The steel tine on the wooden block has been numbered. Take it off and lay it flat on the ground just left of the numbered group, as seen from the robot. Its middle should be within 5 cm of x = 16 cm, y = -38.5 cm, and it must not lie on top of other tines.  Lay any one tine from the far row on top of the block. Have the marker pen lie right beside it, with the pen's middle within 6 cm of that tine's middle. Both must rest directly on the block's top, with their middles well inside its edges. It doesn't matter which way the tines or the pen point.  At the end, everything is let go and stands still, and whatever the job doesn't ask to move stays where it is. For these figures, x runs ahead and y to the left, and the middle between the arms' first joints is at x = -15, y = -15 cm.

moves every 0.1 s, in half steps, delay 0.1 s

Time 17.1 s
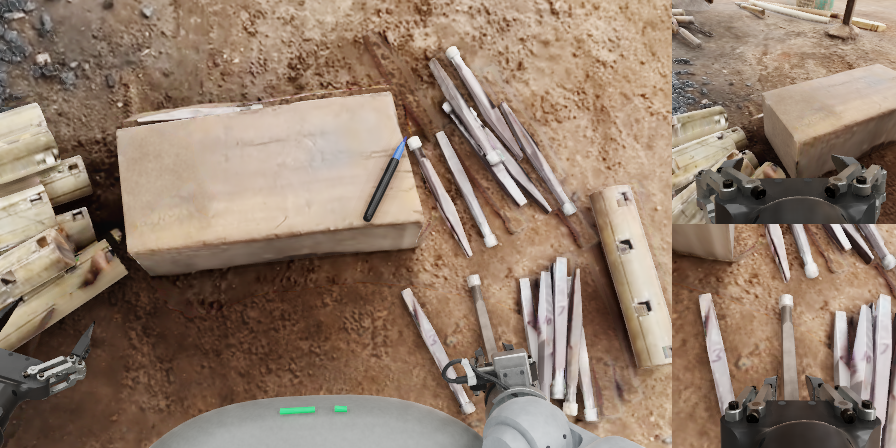C574 R556812289505588547598486516031e611690211 L415755295523557579596500472097e402675152

R504474503
R505444507
R514422532500496502500
R521420551499492504500
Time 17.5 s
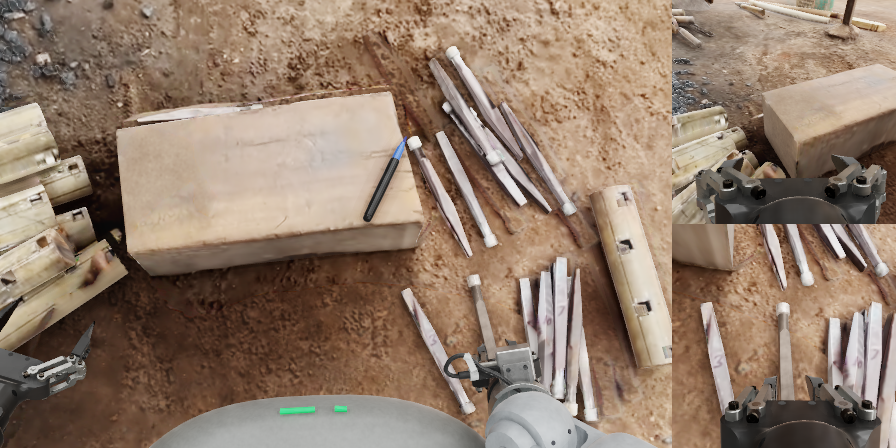C574 R557805290505589546598486516031e614687212 L415755295523557579596500472097e402675152

R530446571501490504500
R532476571500490502500
R535494566498492502500
R537498568498492502500
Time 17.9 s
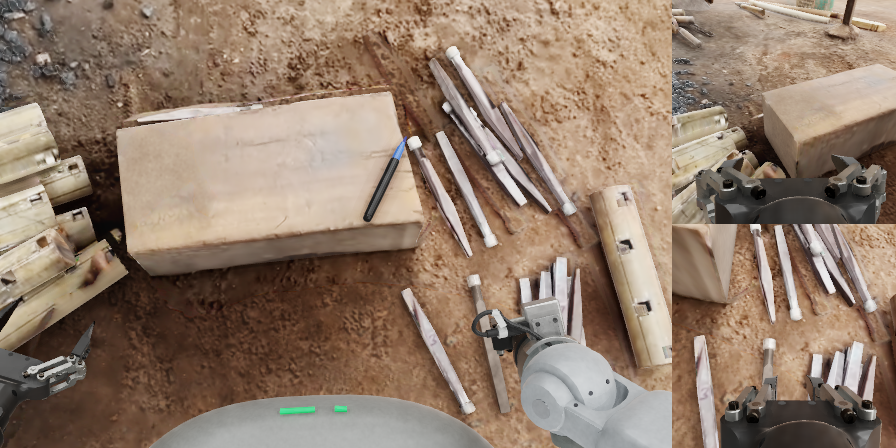C574 R561796303499589545597490523031e619681217 L415755295523557579596500472097e402675152

R539504568498492502500e507482548
R539504570498492502500e507482549
R538506562498490502500
R536510560498490502500
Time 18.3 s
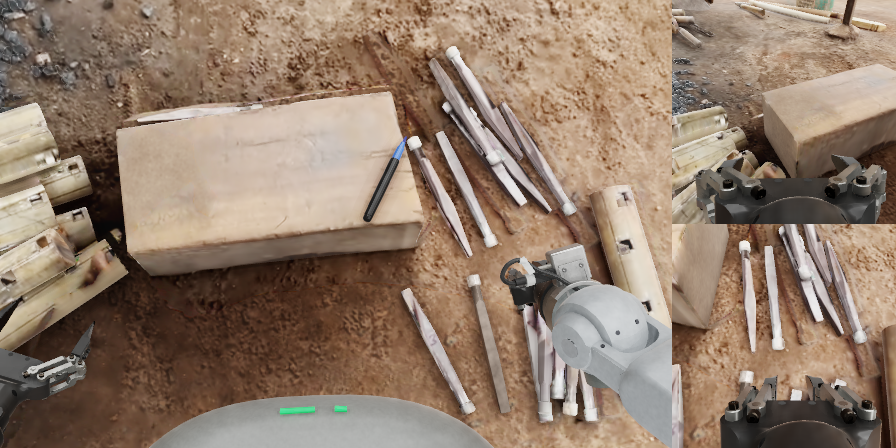C574 R567796317493590544595493530031e620678226 L415755295523557579596500472097e402675152

R536508562498492502500
R533508563498492502500
R531508565498492502500e492488555
R533508563496492501500e492486559
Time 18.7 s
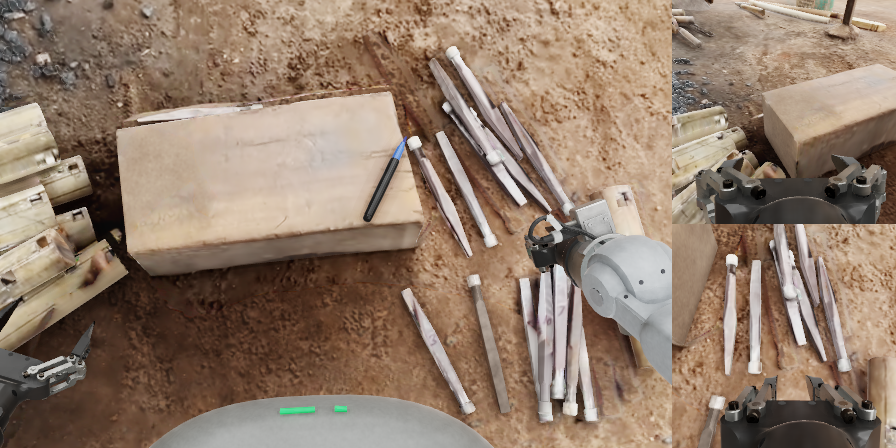C574 R573797330488590542593495536031e619678233 L415755295523557579596500472097e402675152

R534508561496490501500
R533512553496492501500
R527510548498494502500
R519508539
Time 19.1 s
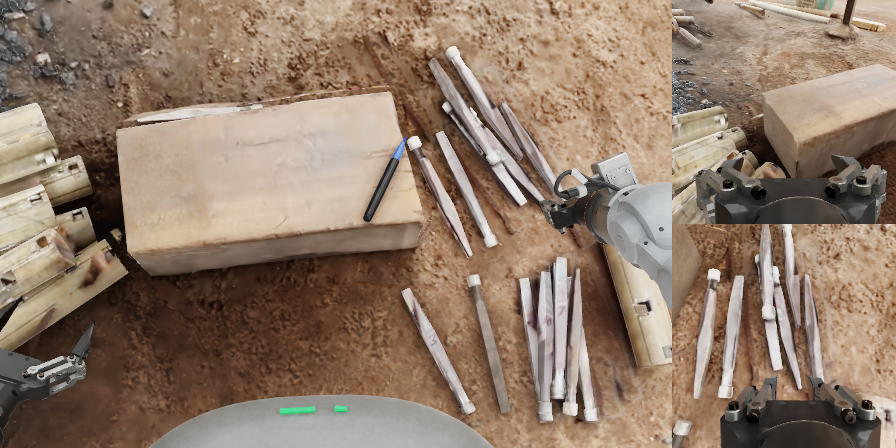C574 R579797343484590539591498542031e616676244 L415755295523557579596500472097e402675152

R514506530498496502500
R510506526e491490533
R513504522e494488529
R508506511
